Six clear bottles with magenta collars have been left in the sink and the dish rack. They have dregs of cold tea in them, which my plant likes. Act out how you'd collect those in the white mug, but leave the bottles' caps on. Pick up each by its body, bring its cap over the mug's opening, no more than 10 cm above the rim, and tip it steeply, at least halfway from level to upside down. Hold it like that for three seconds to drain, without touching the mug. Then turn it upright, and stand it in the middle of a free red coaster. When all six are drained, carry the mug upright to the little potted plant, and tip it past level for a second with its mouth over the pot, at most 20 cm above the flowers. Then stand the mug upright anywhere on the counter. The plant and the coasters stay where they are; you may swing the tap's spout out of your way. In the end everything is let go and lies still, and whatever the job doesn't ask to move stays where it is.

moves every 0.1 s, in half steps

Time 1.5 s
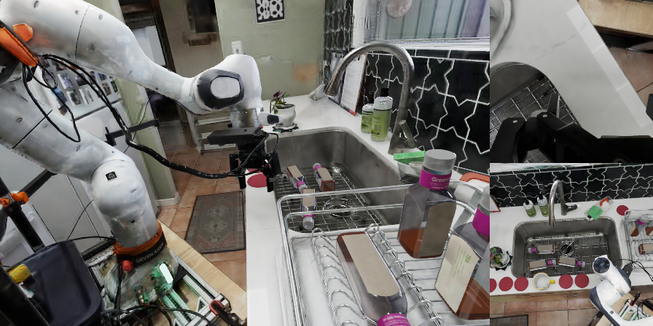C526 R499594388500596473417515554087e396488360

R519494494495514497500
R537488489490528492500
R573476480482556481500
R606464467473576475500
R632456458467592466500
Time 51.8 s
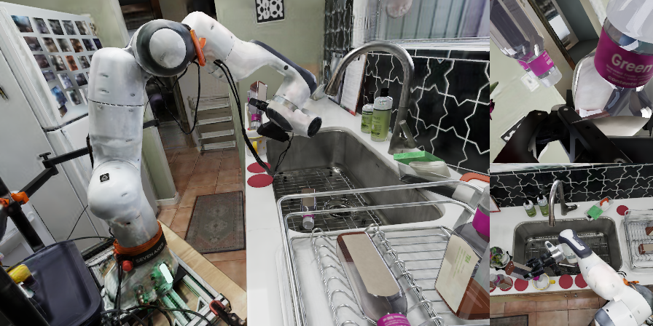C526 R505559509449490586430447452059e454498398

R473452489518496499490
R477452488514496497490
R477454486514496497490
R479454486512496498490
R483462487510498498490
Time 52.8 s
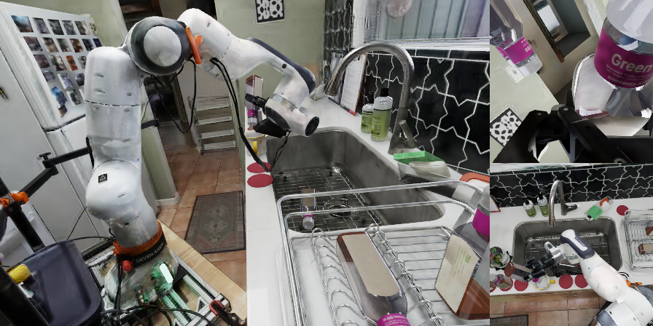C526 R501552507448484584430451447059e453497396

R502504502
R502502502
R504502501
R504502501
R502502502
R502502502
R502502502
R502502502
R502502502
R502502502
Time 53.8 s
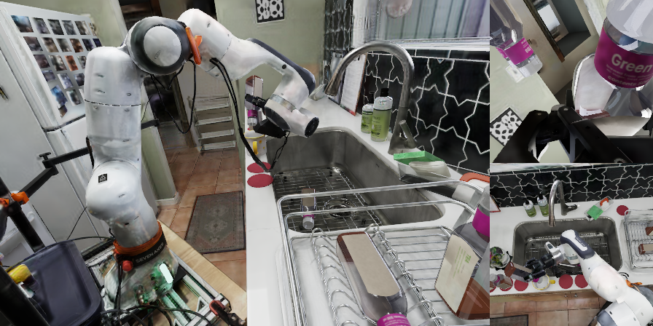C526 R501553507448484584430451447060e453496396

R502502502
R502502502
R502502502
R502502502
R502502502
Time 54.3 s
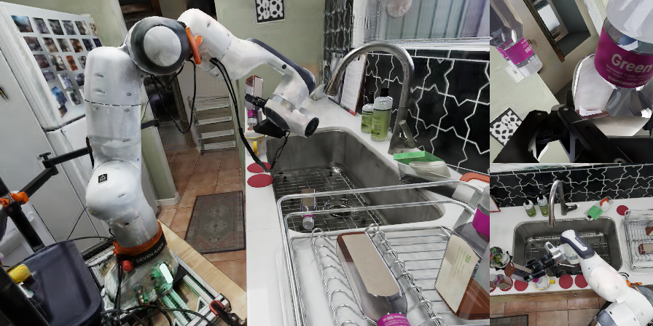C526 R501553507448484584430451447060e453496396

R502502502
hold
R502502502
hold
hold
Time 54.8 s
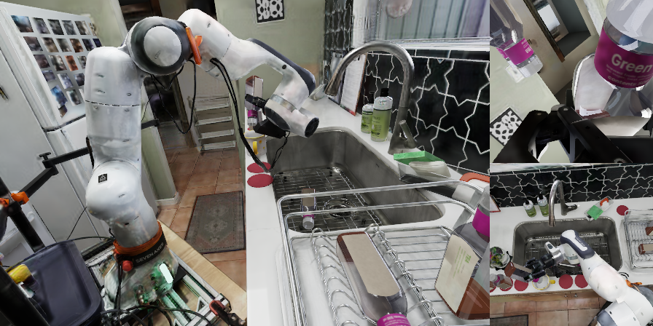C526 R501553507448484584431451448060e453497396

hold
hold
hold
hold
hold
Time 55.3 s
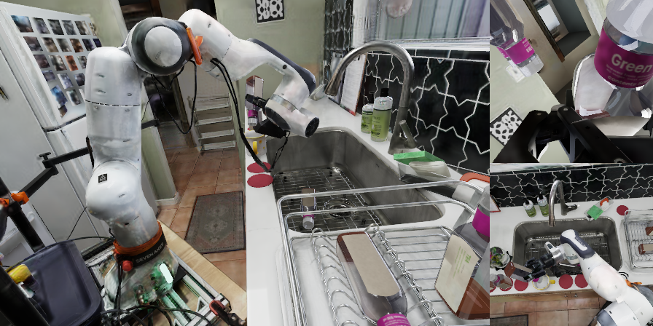C526 R502553507448484584430451447060e453497396

hold
hold
hold
hold
hold
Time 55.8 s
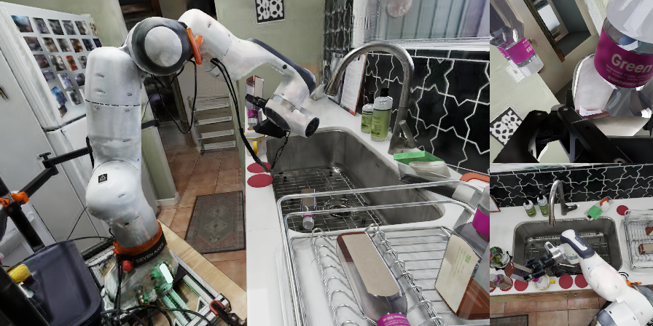C526 R502553507448484584430451447060e453497396

hold
R503504506487500509490
R506506511475498519490
R512510520454498537490
R514514528438498551490
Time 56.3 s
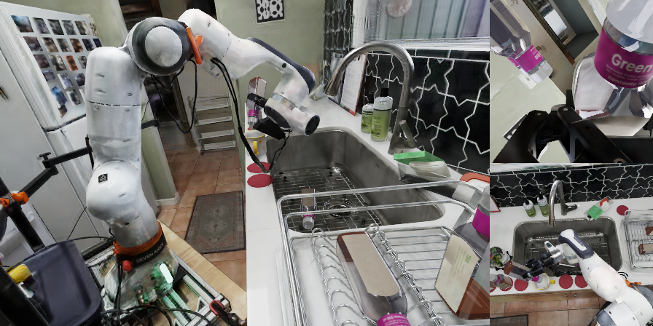C526 R504555509450489586437437455060e453497397

R515516534423500564490
R513518536414502572490
R511516535411506576490
R508518533409510579490
R505520527409516579490
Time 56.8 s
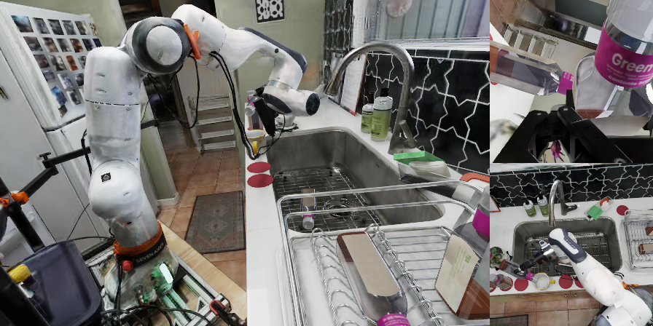C526 R507560517452512587476403500060e451496399

R505524524410520581490
R502524520410524581490
R499526516410528581490
R493526518409532579490
R489526518411534578490
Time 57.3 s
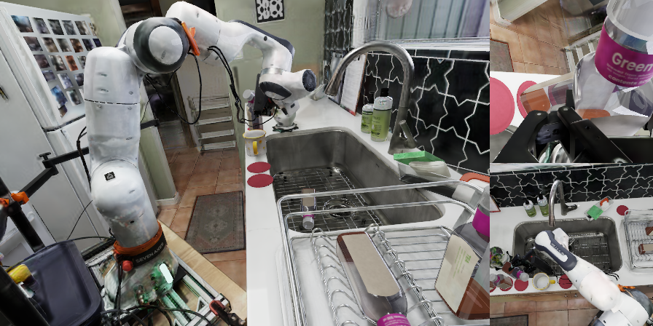C526 R508564521453534582524416548060e449496402

R479528518411536578490
R473532519411536578490
R469544516416534573490
R466554513422532568490
R471568508437524555490
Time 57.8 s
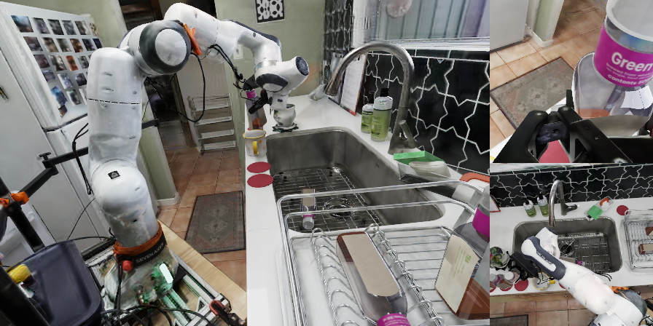C526 R501570525449552568568475569060e449498406

R476576501451516544490
R485574497467508531490
R493566493479504520490
R496552491486500513490
R496540491491500508490
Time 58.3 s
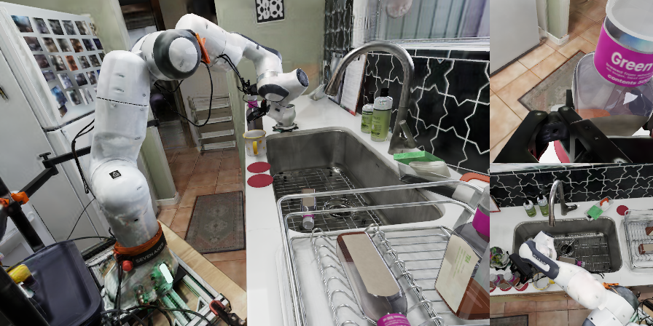C526 R499583526445554563574496567060e452502410

R495522493493498505490
R495510493494498503490
R495504495494498503490
R495502493
R495502493494498503490
R495504493494498503490
R495502493
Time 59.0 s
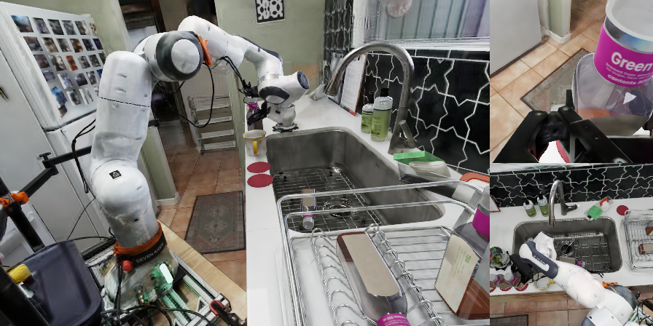C526 R499585525444555562574498567060e453502411

R495500495
R495500497
hold
hold
hold
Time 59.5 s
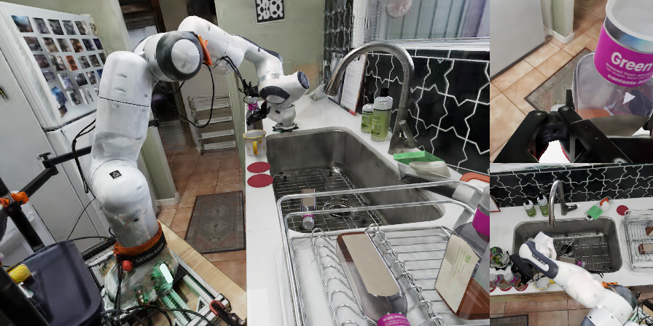C526 R498585525443555561573500568060e453503411

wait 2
R500504500
R500510500
R500512500
R500514500
R500510500
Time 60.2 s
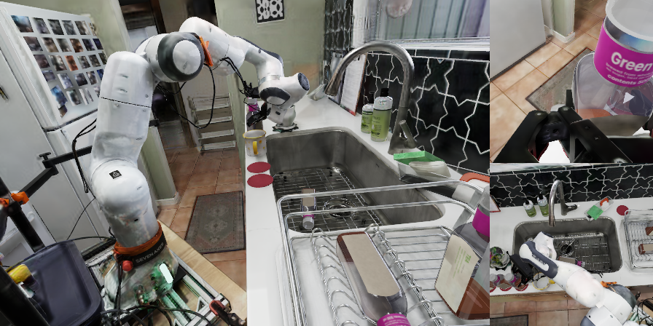C526 R498587525443555561573501568060e453503411

R502506500
R502502500502500498528
R502502500502500498528
R502502500502500498528
R500502500502500498521
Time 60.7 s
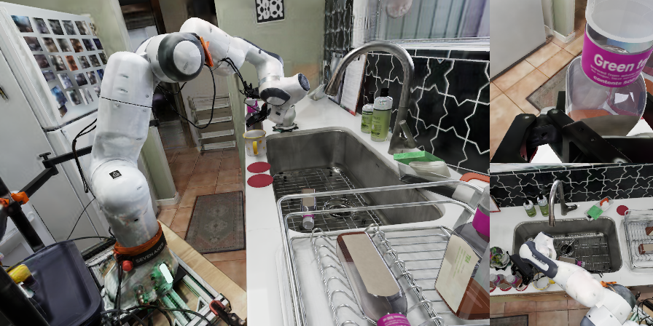C526 R498587525443555561573501568079e454503411

R500502500502500498513
hold
hold
hold
hold
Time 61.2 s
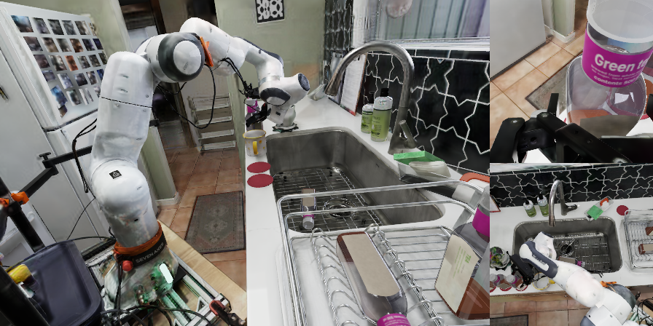C526 R498587525443555561573500568087e454503411

hold
hold
hold
hold
R510476488
R518448478
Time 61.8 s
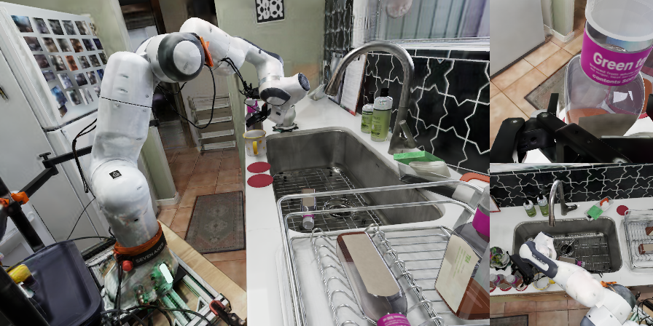C526 R499587525444555561573499568087e453503411

R536422456501498496500
R549400438503494493500
R557416416504482479500
R561442403505472464500
R564490390509452443500
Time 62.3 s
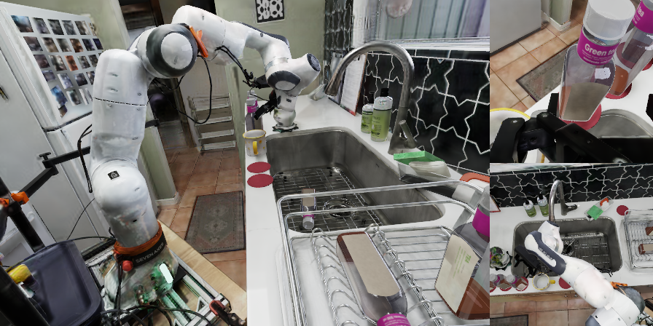C526 R509575515447560560569489571087e452500406

R565526382510436427500
R563558374511422420500
R562578370509412419500
R562596366507406421500
R557606365504404426500
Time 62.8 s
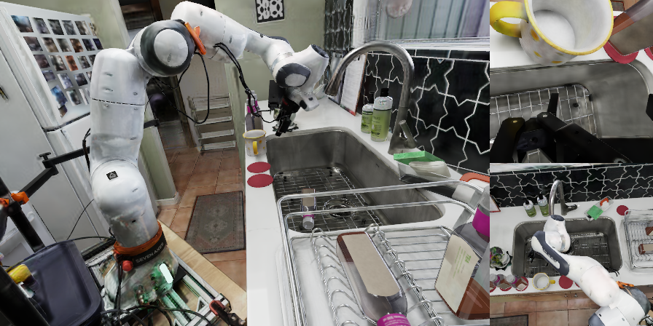C526 R523586492460582541515461591087e452499403

R553612363501400433500
R551614364498398437500
R551614364495392442500
R553612365491388445500
R554610367490386449500
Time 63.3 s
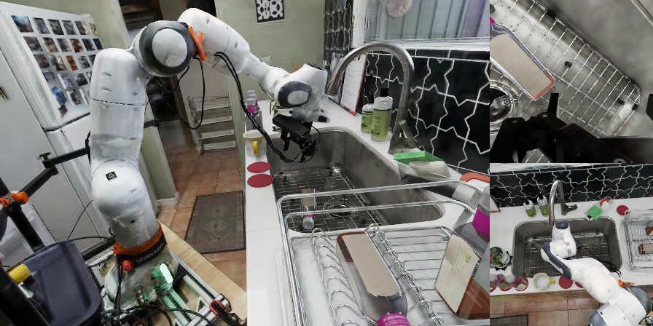C526 R537612465480597516434475571087e453499402

R556608369489384451500
R546608389490402461500
R535606410490420471500
R522592443495448483500
R512578469496468491500
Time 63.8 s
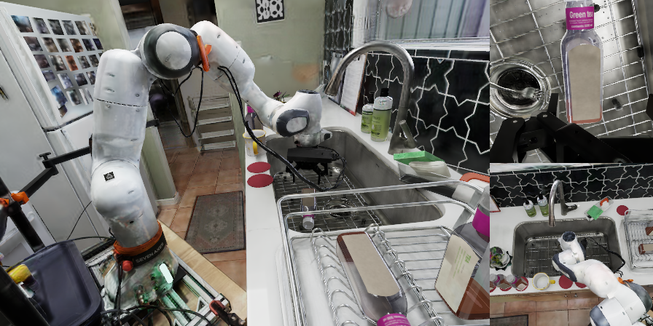C526 R545631448497600504404496528087e456500402

R510548486497482494500
R507524495499490496500
R507506497500494498500
R506498499
R504496497
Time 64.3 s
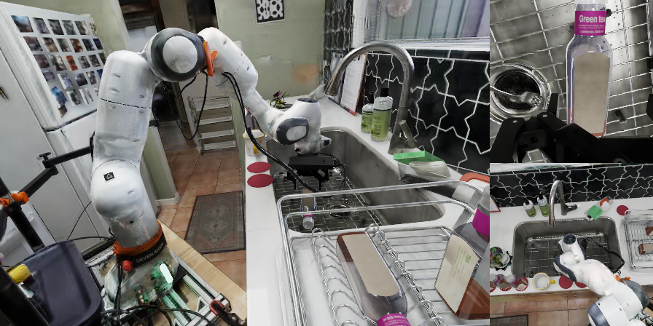C526 R545636447498600503403497523087e459502403

R504496497
R504496499
R502496500
R502496500
R502496500
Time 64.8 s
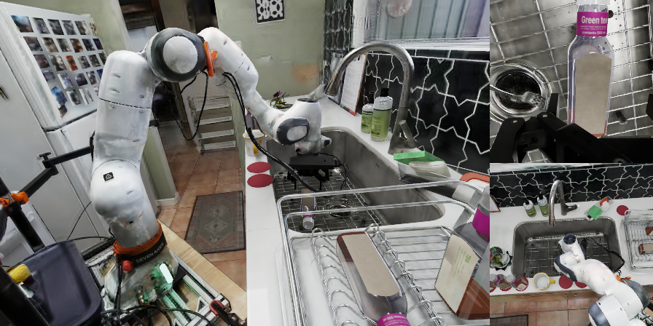C526 R546636446498600503402498522087e459502402

R500496502
hold
hold
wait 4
R499524496
R499550496502500500500
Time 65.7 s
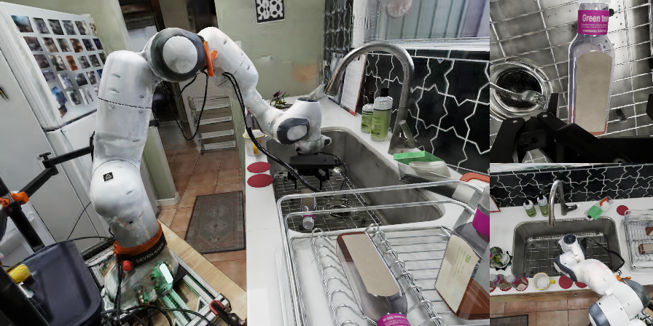C526 R546636447499600503402498522087e459503402

R499588496
R500622498
R498628500504500499500
R501622504
R503596506
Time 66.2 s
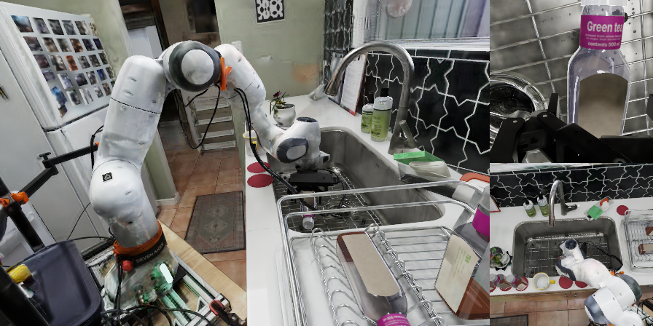C526 R545653445499600503402498521087e466509405

R506572509
R510544510
R511526512
R510516510
R510512508
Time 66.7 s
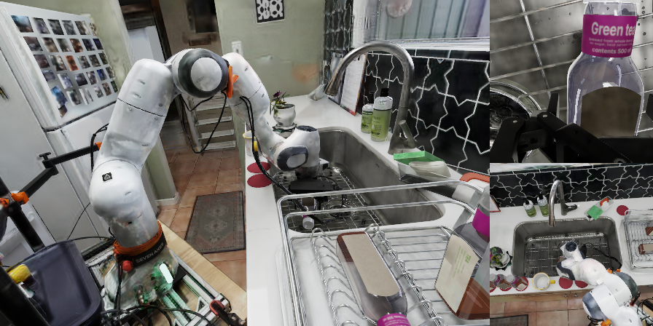C526 R545659446499600503402499521087e469513406

R507514507504502499460
R505514507504502501460
R505514505502502502460
R505512503502502500460
R505508503502502500460
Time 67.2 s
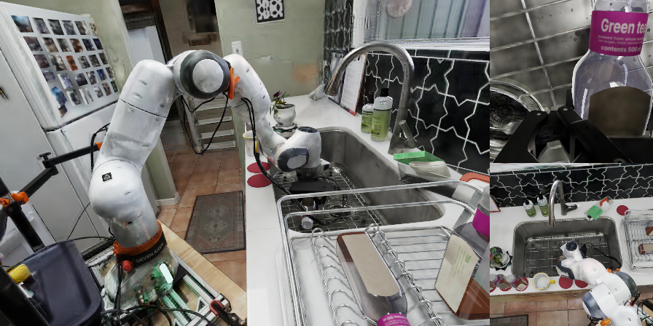C526 R545660446499600505402498522060e470514407

R500506502500500500460
R500506502500500500460
R500506500500500500460
R500506500
R500506500
R500506500
R500506500
R500486500
R500468500
R498430500
R498394500
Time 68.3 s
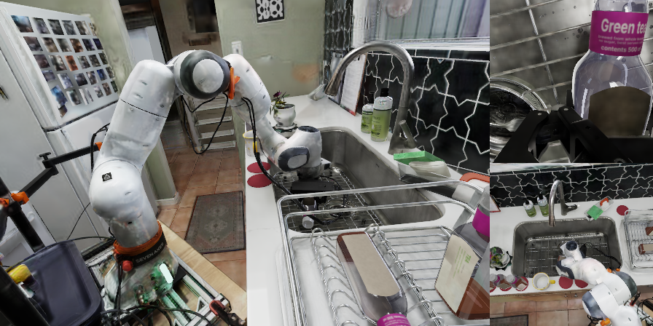C526 R546659447500600505402499522059e470514407

R492346500498500498490
R485306495495502497490
R475282495493506493490
R466276490488508492490
R452280493484518489490
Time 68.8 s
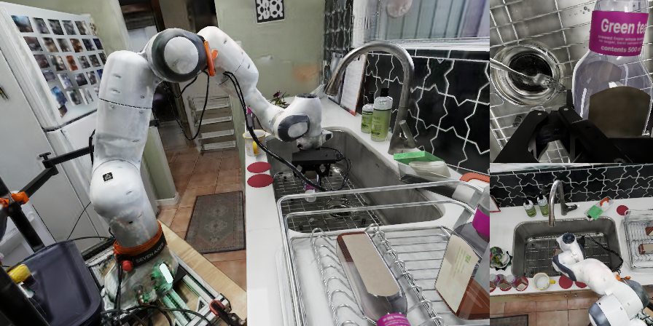C526 R550629452505600506403503523059e457501402

R442290495481526487490
R434302509479540484490
R430310518478552480490
R428324536479568478490
R431332552481580473490
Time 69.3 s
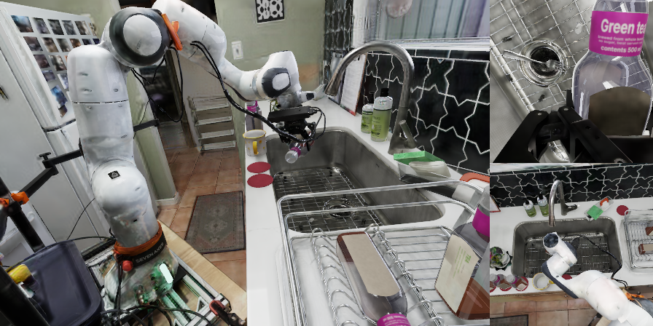C526 R541596461515599494413516547059e441492398

R433350566484590469490
R439366575485598462490
R444384570491602453490
R453396562493602444490
R462404544499598433490
